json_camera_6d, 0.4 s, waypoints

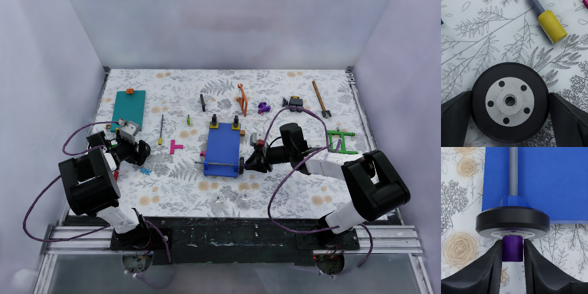R 97 62 971, -91 15 39, 9 -85 52, 17. L -306 5 1057, 44 -39 81, 87 42 -26, 63. Camera 937, -1 -50 -86
{"right": {"position": [0.097, 0.062, 0.971], "rotation": [-0.410, -0.505, -0.760, 0.088, -0.851, 0.518], "gripper": 0.017}, "left": {"position": [-0.306, 0.005, 1.057], "rotation": [0.240, -0.818, -0.522, 0.867, 0.423, -0.265], "gripper": 0.063}}

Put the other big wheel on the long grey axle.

{"right": {"position": [0.097, 0.062, 0.971], "rotation": [-0.410, -0.505, -0.760, 0.088, -0.851, 0.518], "gripper": 0.000}, "left": {"position": [-0.260, -0.010, 0.999], "rotation": [0.159, -0.873, -0.461, 0.882, 0.336, -0.331], "gripper": 0.023}}
